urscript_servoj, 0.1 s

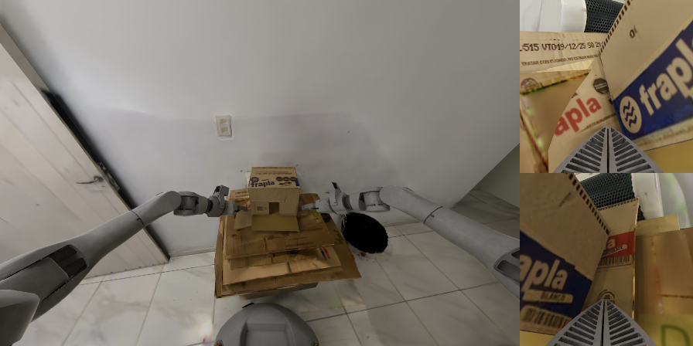R joints -30 -59 -32 -94 82 -45 3, 596 -198 890, 50 50 -70, 29 -86 -41, 0. L joints 29 53 38 -96 -84 41 2, 589 110 881, 49 -56 -67, -33 -83 46, 0. Base. Camera 50 23 1504, 82 2 -58, 1 -100 -1
servoj([-0.5273, -1.0261, -0.5503, -1.6329, 1.4355, -0.7858, 0.0513]) # right
rq_move(255) # right
servoj([0.4978, 0.9280, 0.6608, -1.6749, -1.4714, 0.7087, 0.0420]) # left
rq_move(255) # left
set_base([0.000, 0.000, 0.0000])

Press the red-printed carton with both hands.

servoj([-0.5620, -1.0548, -0.5334, -1.6614, 1.4505, -0.7718, 0.0508]) # right
servoj([0.5260, 0.9407, 0.6508, -1.7140, -1.4858, 0.6980, 0.0676]) # left
set_base([0.000, 0.000, -0.0006])
